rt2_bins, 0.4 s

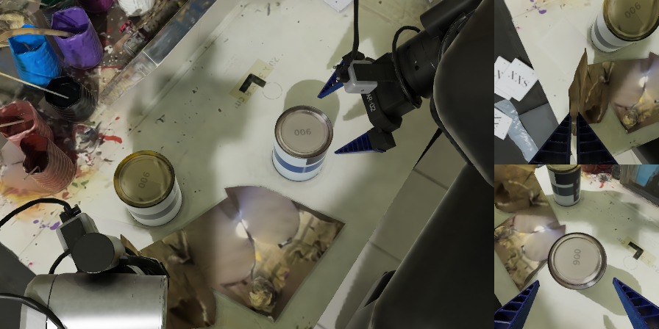R 262 -179 135, 47 53 -71, 75 -66 0, 103. L 344 221 164, 26 -14 -96, -37 -93 3, 9. Camera 139 222 937, 22 -30 -93, -81 -59 0

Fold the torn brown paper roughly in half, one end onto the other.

0 128 128 128 128 128 128 0 120 114 137 121 128 119 255
